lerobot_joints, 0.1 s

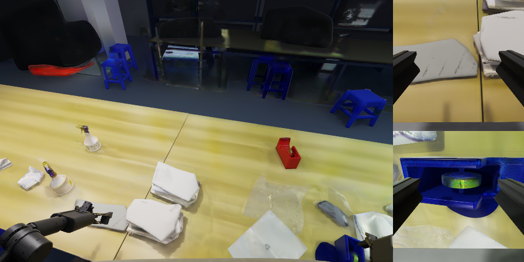R joints -119 50 121 -103 44 80 105, 338 -623 122, 19 -9 -98, -86 47 -21, 75. L joints -72 -71 109 -119 -3 60 -12, 493 406 188, 57 -15 -81, -26 -97 0, 78. Torso joints 355. Base. Camera 118 1 962, 76 0 -66, -1 -100 -1
{"right_j1.pos": -119.0, "right_j2.pos": 49.9, "right_j3.pos": 121.1, "right_j4.pos": -103.3, "right_j5.pos": 44.4, "right_j6.pos": 80.2, "right_j7.pos": 105.1, "right_grip.pos": 97, "left_j1.pos": -71.5, "left_j2.pos": -71.1, "left_j3.pos": 109.4, "left_j4.pos": -119.2, "left_j5.pos": -3.5, "left_j6.pos": 59.7, "left_j7.pos": -12.2, "left_grip.pos": 100, "t1.pos": 354.8, "forward.pos": 0.0, "left.pos": 0.0, "turn_left.pos": 0.0}

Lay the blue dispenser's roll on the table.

{"right_j1.pos": -118.3, "right_j2.pos": 50.7, "right_j3.pos": 119.3, "right_j4.pos": -101.7, "right_j5.pos": 43.5, "right_j6.pos": 78.3, "right_j7.pos": 104.2, "right_grip.pos": 100, "left_j1.pos": -71.5, "left_j2.pos": -71.1, "left_j3.pos": 109.4, "left_j4.pos": -119.2, "left_j5.pos": -3.5, "left_j6.pos": 59.7, "left_j7.pos": -12.2, "left_grip.pos": 100, "t1.pos": 354.8, "forward.pos": 0.0, "left.pos": 0.0, "turn_left.pos": 0.0}
